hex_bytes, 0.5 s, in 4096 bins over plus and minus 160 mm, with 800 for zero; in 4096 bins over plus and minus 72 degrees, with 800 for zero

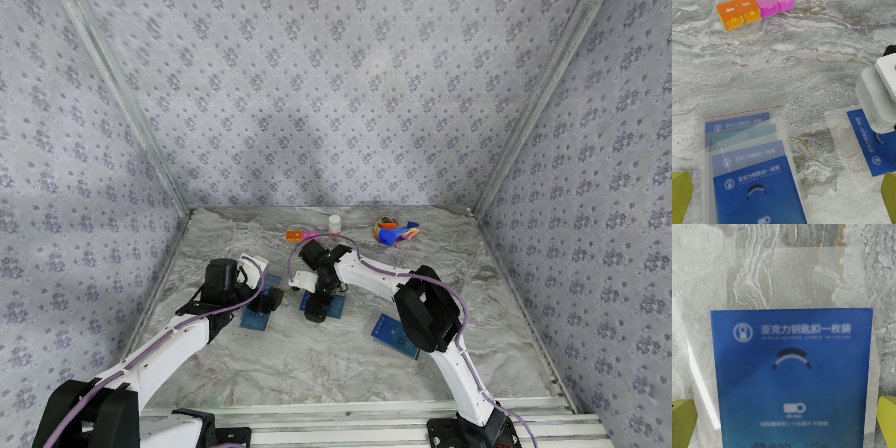R -41 795 416, -24 97 5, 23 1 97, 92. L -189 696 414, 34 64 69, 90 -1 -44, 92. Camera 811, 1 73 68, 100 -1 0

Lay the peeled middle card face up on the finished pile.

8037FB801800800800013800800800800800800001
